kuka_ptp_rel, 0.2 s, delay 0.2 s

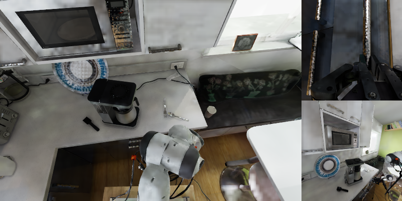R joints -7 32 -27 -140 103 107 -59, 468 -103 -75, 65 60 -47, 54 8 84, 16. Camera 110 -3 1000, 55 0 -84, 0 -100 0

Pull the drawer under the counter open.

PTP_REL {A1 0.05, A2 -3.56, A3 -3.54, A4 -4.13, A5 -6.93, A6 3.46, A7 2.79}
GRIP(0.0)
